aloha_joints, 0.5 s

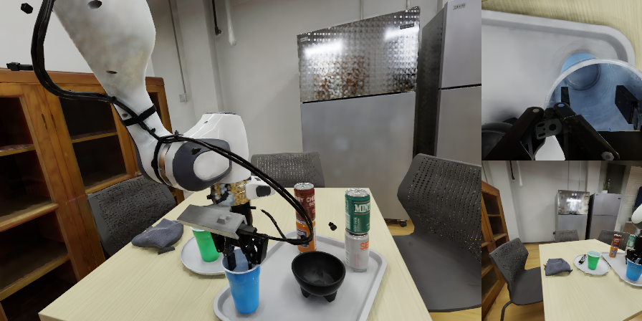R joints -4 14 -17 -146 9 160 -15, 413 -173 106, -1 0 -100, 27 96 -1, 51. Camera -18 -347 464, 92 31 -23, 29 -95 -12
[-0.074, 0.249, -0.291, -2.556, 0.157, 2.792, -0.265, 0.59]

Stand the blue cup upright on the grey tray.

[-0.089, 0.272, -0.279, -2.536, 0.166, 2.803, -0.294, 0.59]
